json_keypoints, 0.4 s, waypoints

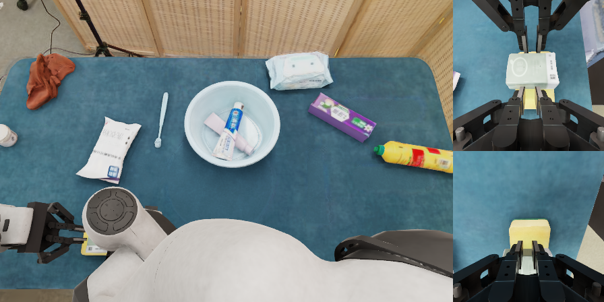R 285 231 80, -2 30 -95, -100 -2 1, 14. L 286 318 87, 3 -48 -87, -100 -3 -2, 15. Camera 215 -31 826, 37 1 -93, 2 -100 0
{"right": {"points": [287.3, 194.6, 194.1, 302.2, 231.0, 79.5, 268.3, 230.2, 79.8]}, "left": {"points": [282.0, 375.6, 191.5, 268.9, 317.0, 86.2, 303.4, 318.0, 87.0]}}

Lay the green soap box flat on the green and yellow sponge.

{"right": {"points": [278.9, 203.8, 169.4, 296.1, 244.1, 56.4, 262.2, 243.7, 56.2]}, "left": {"points": [276.3, 378.4, 154.6, 260.1, 317.3, 51.1, 294.5, 317.9, 51.2]}}
